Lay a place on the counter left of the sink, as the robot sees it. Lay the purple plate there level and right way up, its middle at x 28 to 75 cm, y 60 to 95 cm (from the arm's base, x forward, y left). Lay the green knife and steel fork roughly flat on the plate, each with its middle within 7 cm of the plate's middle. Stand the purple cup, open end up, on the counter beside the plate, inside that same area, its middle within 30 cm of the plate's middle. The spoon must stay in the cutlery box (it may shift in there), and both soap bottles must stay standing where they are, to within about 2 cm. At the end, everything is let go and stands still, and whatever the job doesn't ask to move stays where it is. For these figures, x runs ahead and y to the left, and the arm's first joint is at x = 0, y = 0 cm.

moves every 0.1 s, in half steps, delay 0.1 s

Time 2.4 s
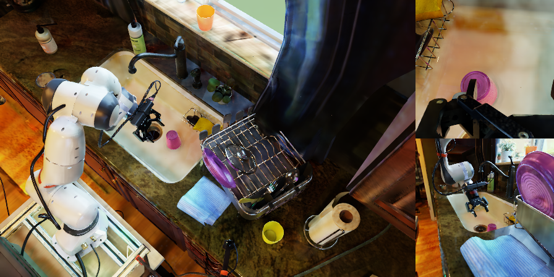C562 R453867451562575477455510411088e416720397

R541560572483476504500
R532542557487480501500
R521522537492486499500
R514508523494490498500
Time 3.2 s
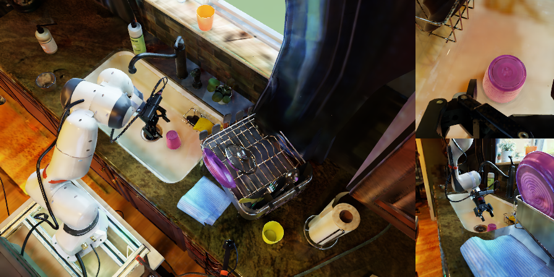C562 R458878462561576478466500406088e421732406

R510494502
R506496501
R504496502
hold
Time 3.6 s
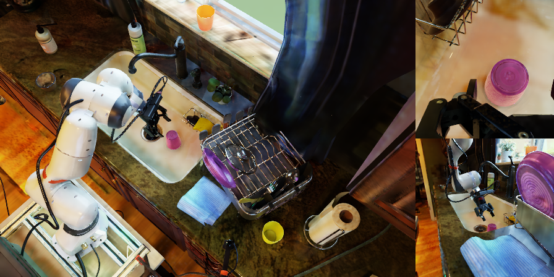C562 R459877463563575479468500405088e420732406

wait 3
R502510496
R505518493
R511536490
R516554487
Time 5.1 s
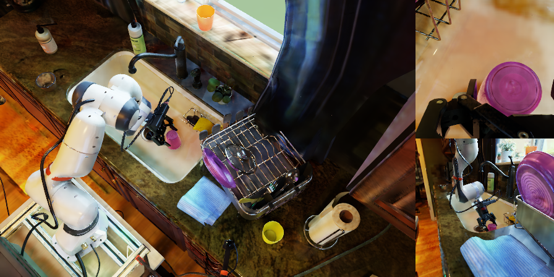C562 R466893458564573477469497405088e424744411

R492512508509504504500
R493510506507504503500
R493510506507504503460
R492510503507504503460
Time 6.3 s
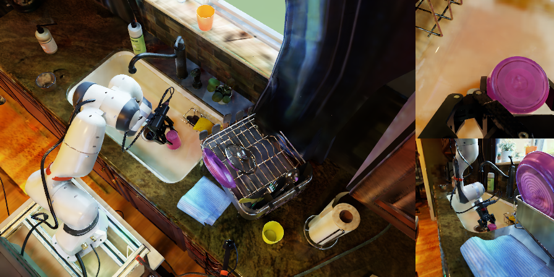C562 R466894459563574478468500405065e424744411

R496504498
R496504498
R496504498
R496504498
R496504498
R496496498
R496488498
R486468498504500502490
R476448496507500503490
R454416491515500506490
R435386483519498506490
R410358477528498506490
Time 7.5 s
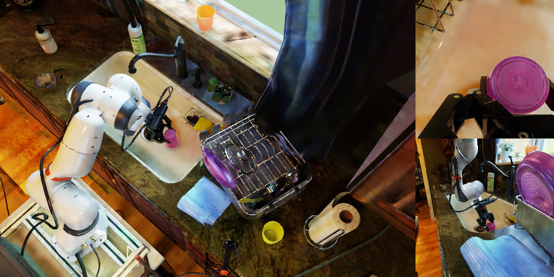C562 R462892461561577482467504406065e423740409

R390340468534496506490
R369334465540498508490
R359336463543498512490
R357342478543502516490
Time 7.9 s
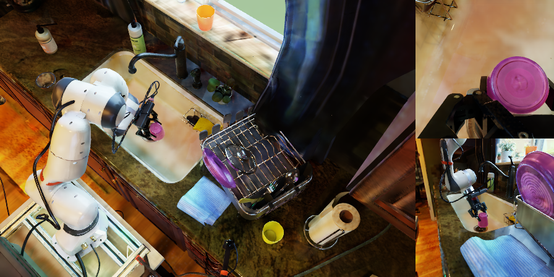C562 R444876462555584498467520408065e416723400

R360350492542504518490
R365360516539508521490
R366372534535512526490
R366382553531516529490
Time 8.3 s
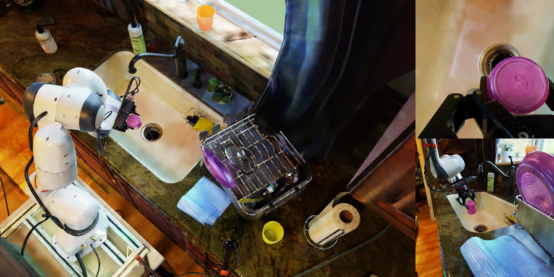C562 R420858465543589517461535415065e406709387

R364390568530516532490
R364396579529516534490
R363400585530516537490
R368410595526514540490
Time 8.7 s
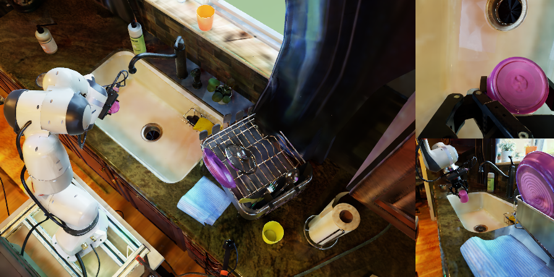C562 R397844476525592530448539424065e400704381

R371422603523512543490
R374440616519508547490
R374458626515502552490
R376486641510494557490
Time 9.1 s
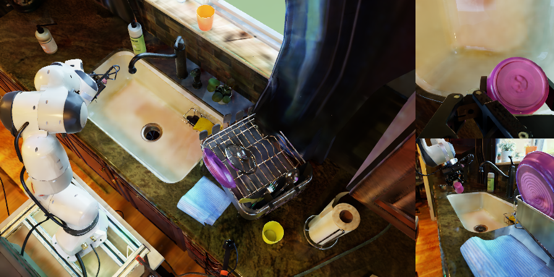C562 R376832491505591542434535434065e399704382

R381506651506488561490
R394524655504484563490
R403534654502482562490
R421540638502484555490
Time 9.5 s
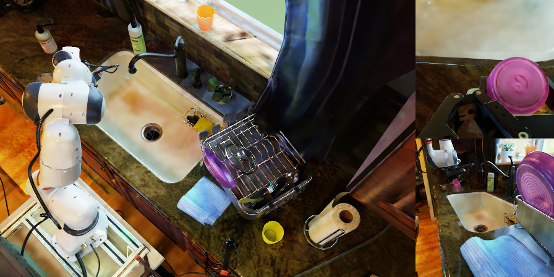C562 R357832509478587545428517432065e408715395

R433542621504486547490
R452540591502488536490
R465534566502490525490
R483522540503492514490
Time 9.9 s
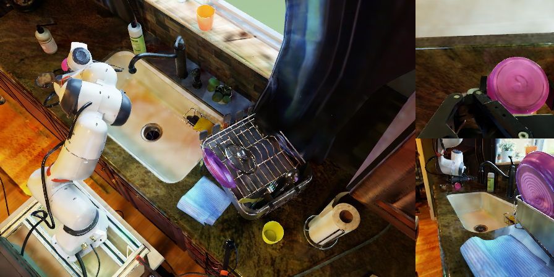C562 R348840524458579545429502429065e420735408

R497522518499494506490
R503520503499494502490
R506518496498494499490
R507514494497492497490
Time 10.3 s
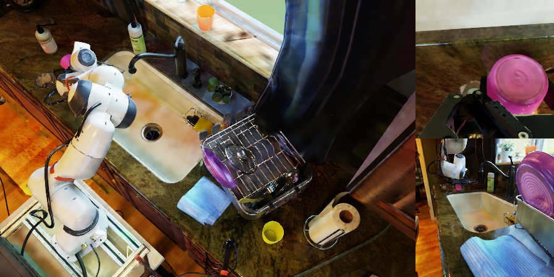C562 R346842528453575546429500429065e423742411

R509514493495492496490
R509512493495492496524
R509512493495492496524
R509512493495494496524
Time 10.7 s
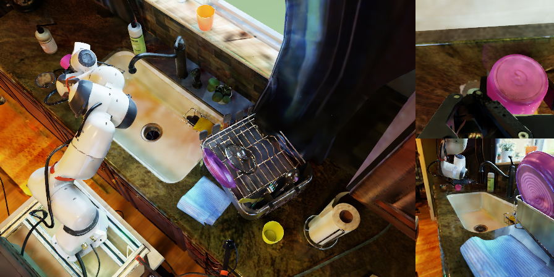C562 R346842528453575546429499429068e423743411

R511510496495494496518
R509500499498494495509
R506492501500494496500
R501488503
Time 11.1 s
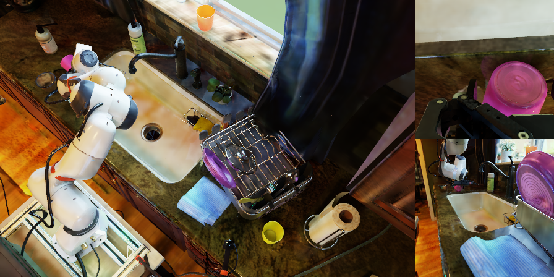C562 R347845527453577544431499428088e424744412

R498488499
R498492499
R501496498
hold
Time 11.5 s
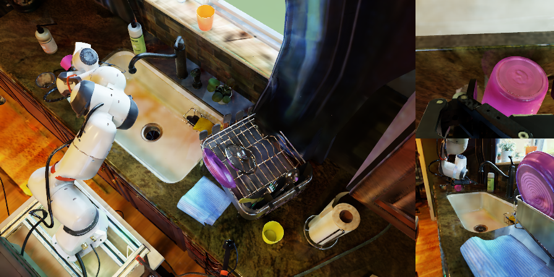C562 R347844527453577543432499427088e424743411

R503500497
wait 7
R501500498497502497500
R501500498494502493500
R497500501486502483500
R493500506478502475500
R489496515469504465500
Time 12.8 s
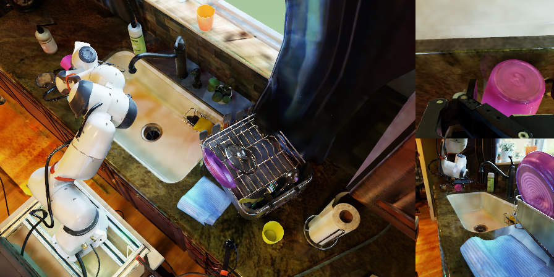C562 R347844526455580539433499426088e422742411

R485490524464506458500
R485488530460508452500
R485488535459510450500
R485494535459510450500
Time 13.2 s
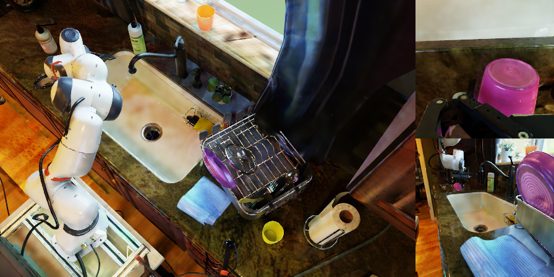C562 R346843525474594521433498426088e409737414

R486504538459508450500
R486514538464508458500
R483530539467508466500
R486546538475510476500
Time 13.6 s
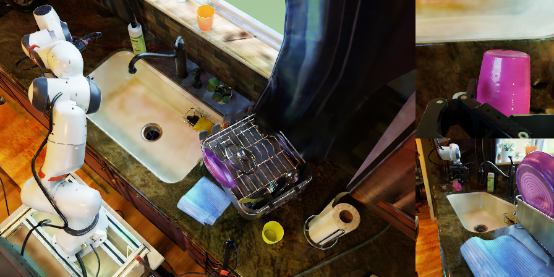C562 R345837526500600501432501426088e391741418

R491556535483508484500
R498560534491506492500
R505556528495504496500e452606521
R509550524
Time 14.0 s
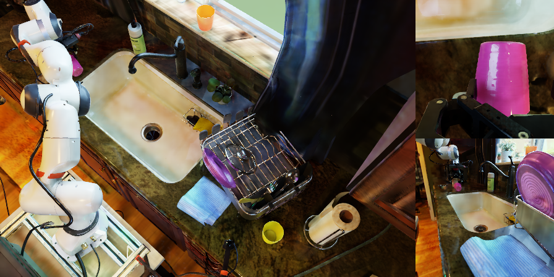C562 R342837528509599491430499428088e379754423

R511546520
R511542516500500496460
R509538515502500496460
R510530513502500496460
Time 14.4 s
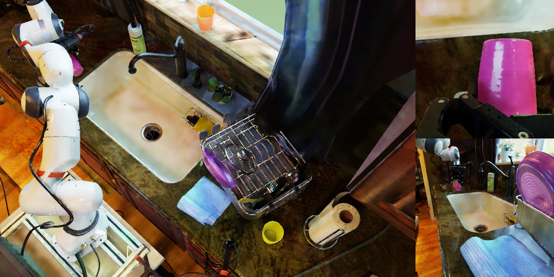C562 R342840529508599489430498429082e376760424

R508516512503502499460
R509506508503502499460
R507506503501502498460
R506506501501500498460
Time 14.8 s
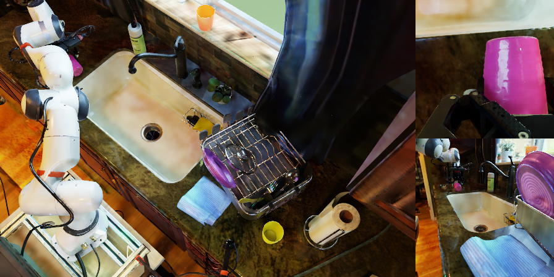C562 R343842530509599490430500429071e375764424

R506506501
R504506500
R504506500
R504506500
R504506500
R504506500
R504506500
R504506500
R503506499
R503506499
R503500499
R504494500
R518482499507498505490
R531470498512498507490e574400486
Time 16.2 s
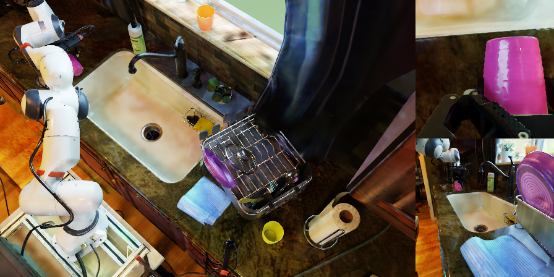C562 R343842531510599491430500429071e376763424

R559454506522498516490
R579440504530498522490
R599430512539500530490
R610426512547502533490
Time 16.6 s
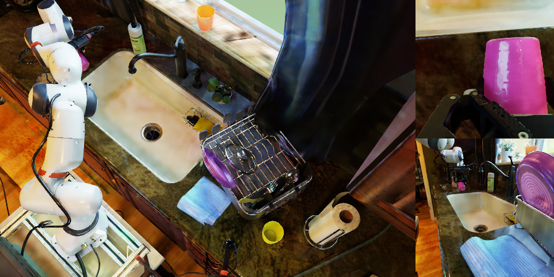C562 R352840539502600505429505429071e387754423

R598442516552504540490
R580456526557508544490
R554462543561514550490
R529462558562520553490
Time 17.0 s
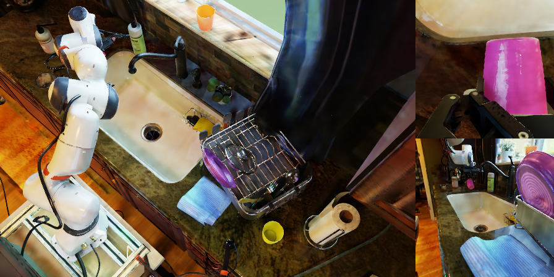C562 R371835549484593534425512435071e408744417

R501462564563522555490
R481464570564522558490
R468468569563522560490
R468472569563524560490
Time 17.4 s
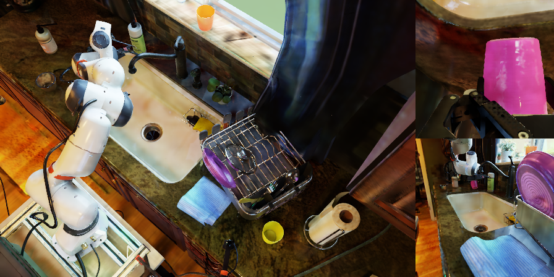C562 R374834559469571564417513446071e418750416

R477476564560522554490
R489478565554522547490
R502480562544520539490
R511488555535518530490
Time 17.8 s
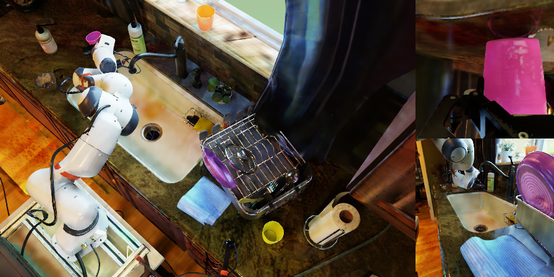C562 R368835565462542582410504456071e420769420

R520492545524514521490
R524498534516510513490
R526500526508508508490
R524502519505506504490
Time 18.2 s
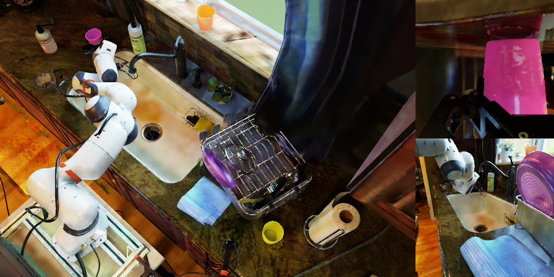C562 R367836569462527589408500461071e419784421

R522502514
R520502513
R519502511498502499518
R519502511498502499518
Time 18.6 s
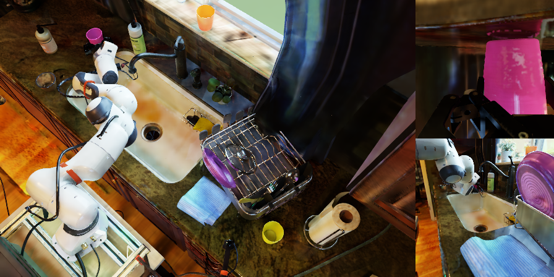C562 R368836570463524590408500462071e418788421

R518502510498502499518
R518496510497502501512
R515484511
R509476510
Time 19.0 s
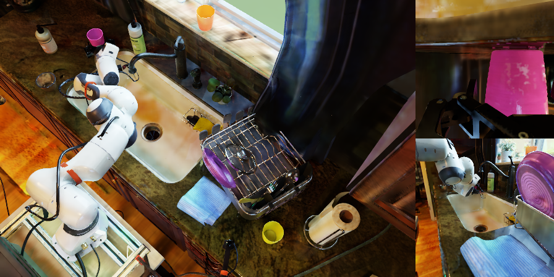C562 R369839570464526590407500462089e418789420

R502476505
R497484501
R496492498
R497496497
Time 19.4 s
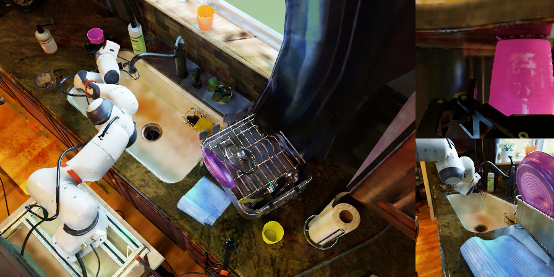C562 R370836572464525590407499463088e418789420

R497498497
R497498497
R497500497
R500500496
R500502496
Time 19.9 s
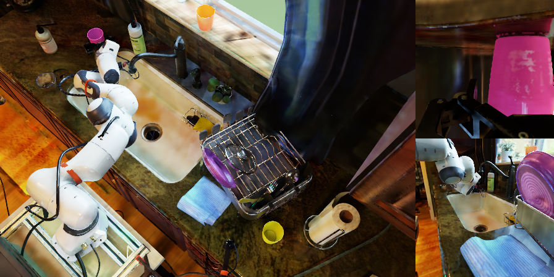C562 R370836572464525590407499463088e418788420

R502502496
R503504499
R503502499
hold
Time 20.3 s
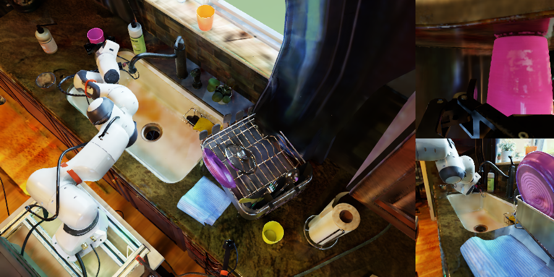C562 R370836571463525589407499462088e419788420

hold
hold
hold
hold
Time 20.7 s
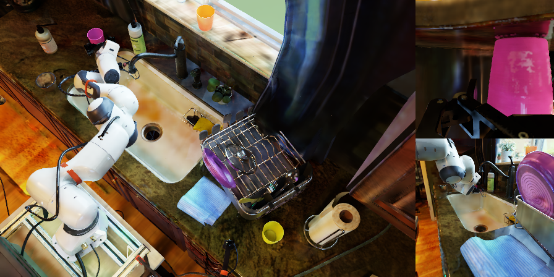C562 R370836571463526589407500462088e419788420

hold
hold
R501496494498500499500
R503492488496500498500
R506478472489500495500
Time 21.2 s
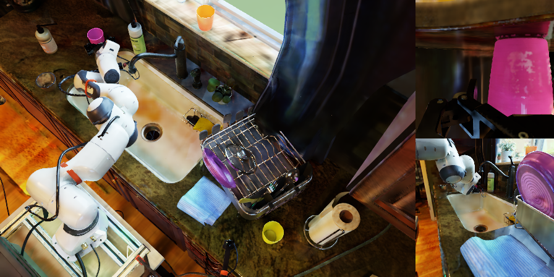C562 R370836571463527589407499462088e419786420

R507462457483500493500
R502438434471500492500
R496418413461500490500
R484396391446500490500
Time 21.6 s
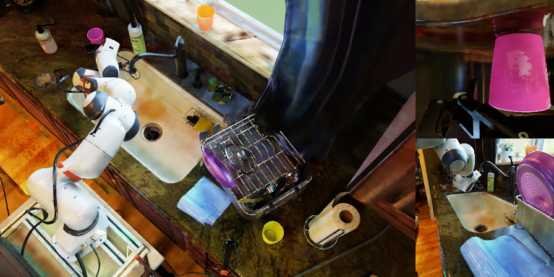C562 R372833567465535587407498463088e420771420

R473386371432500486500
R476372354426506485493
R480348350428512486493
R497334346433522484488
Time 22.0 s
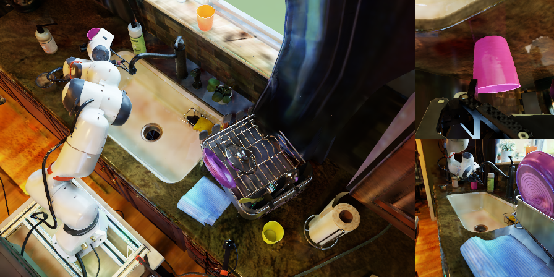C562 R371826552467564569406487467084e416739411

R507336342436530486494
R527366331440542487488
R539404323442548488494
R554436325447554490489
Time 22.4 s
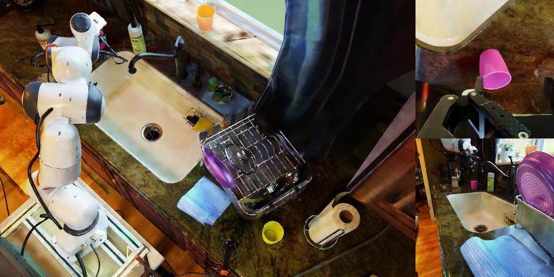C562 R378803531481586548402484490070e404711391

R560450330449558491494
R560454334451560492488
R559452338453560493492
R558450344454560491488
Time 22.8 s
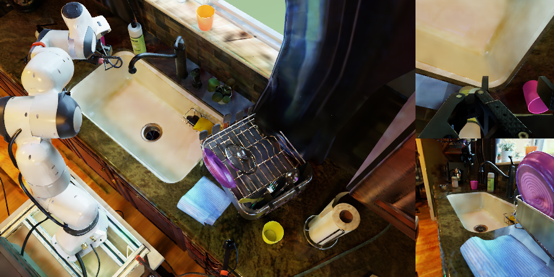C562 R394795505498597525404491528059e395700373

R559450347454558491494
R561450352454558491489
R565452358454558491494
R572454368456558492500
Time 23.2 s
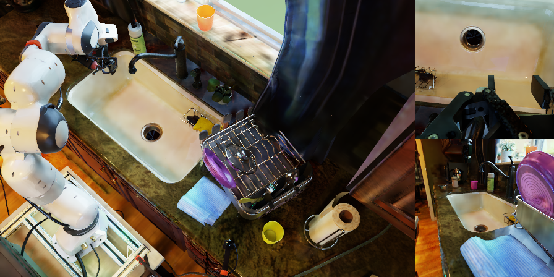C562 R409787478506600499421505561046e390697362

R581456378457558493500
R594462388462560492500
R604470395465562491500
R617478405469564491500
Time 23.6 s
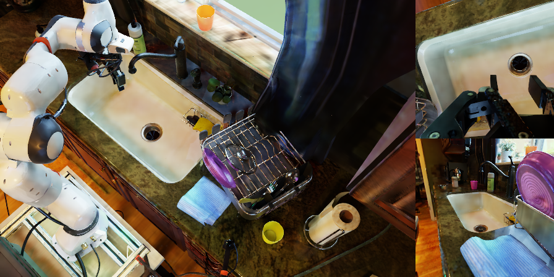C562 R424780454501597475448522583043e390696357

R626484410473564491500
R634490416478566491500
R641496421479568489500
R644498423479568489500
